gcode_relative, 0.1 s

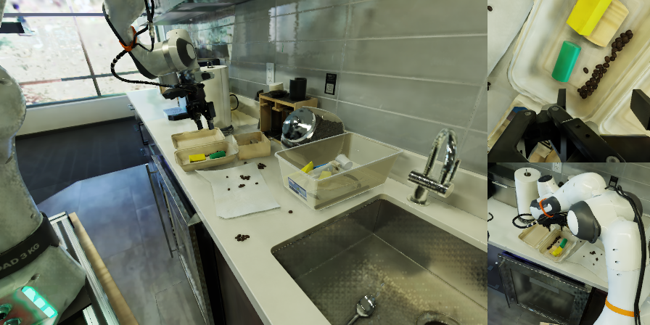R 595 307 293, 7 -18 -98, -7 98 -19, 67. Camera 82 -448 593, 61 65 -46, 71 -70 -6

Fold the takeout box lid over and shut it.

G91 G1 X-7.9 Y17.3 Z0.8 A-3.1 B-1.3 C5.1 S75.3
